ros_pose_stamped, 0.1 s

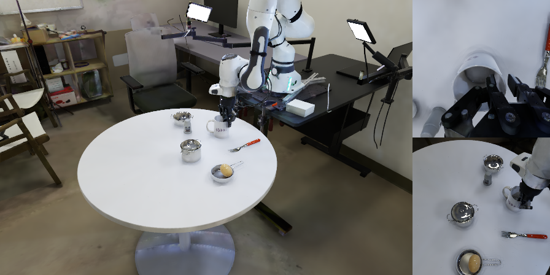R 409 45 80, -1 0 -100, 6 100 0, 28. Camera 1220 1002 799, -49 -69 -54, -81 58 0
pose: {position: {x: 0.4086, y: 0.0449, z: 0.0800}, orientation: {x: -0.030, y: -1.000, z: 0.000, w: 0.004}}
gripper: {position: 0.0278}

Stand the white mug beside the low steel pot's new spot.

pose: {position: {x: 0.4115, y: 0.0454, z: 0.0820}, orientation: {x: -0.031, y: -1.000, z: -0.002, w: -0.001}}
